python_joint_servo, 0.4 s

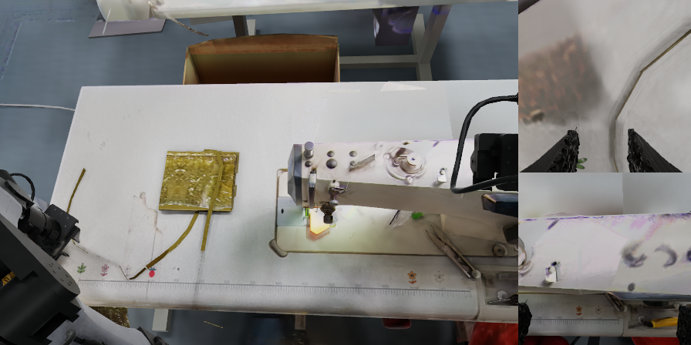R joints -14 77 99 -85 -6 -11, 272 -278 314, 45 -1 -89, -3 -100 -1, 94. L joints 46 107 68 -49 -1 -16, 226 470 27, 1 2 -100, 88 -48 0, 33. Camera 0 -6 864, 42 10 -90, 5 -99 -9
right.servo_j([-0.239, 1.352, 1.730, -1.486, -0.096, -0.193])
right.gripper.move(0.094)
left.servo_j([0.811, 1.864, 1.180, -0.858, -0.009, -0.272])
left.gripper.move(0.033)

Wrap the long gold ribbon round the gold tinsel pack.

left.servo_j([0.798, 1.870, 1.138, -0.836, -0.009, -0.293])
left.gripper.move(0.024)
